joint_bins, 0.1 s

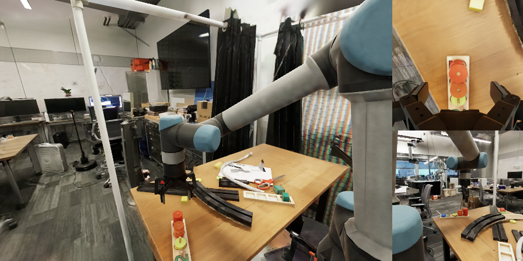R joints -163 -80 111 -121 -90 47, 450 276 129, -1 -1 -100, -51 -86 1, 85. Camera 29 543 512, 73 -64 -25, -67 -75 -3

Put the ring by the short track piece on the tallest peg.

128 128 128 128 128 128 255
